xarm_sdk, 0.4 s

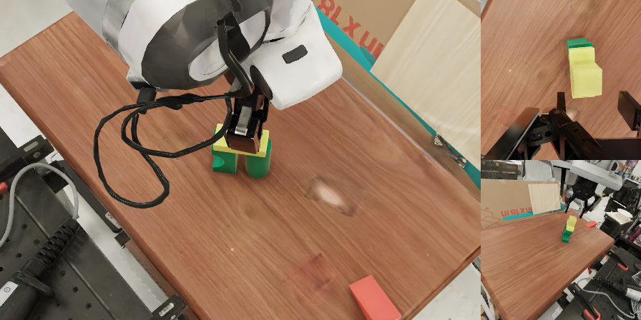R 545 -28 117, 2 0 -100, 79 61 1, 58. Camera 290 -321 812, 27 34 -90, 78 -62 0
arm.set_servo_cartesian([544.8, -27.9, 117.2, 179.4, 0.7, 127.8])
arm.set_gripper_position(558)

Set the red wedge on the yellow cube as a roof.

arm.set_servo_cartesian([536.5, -98.8, 153.4, 180.0, -0.2, 111.8])
arm.set_gripper_position(556)
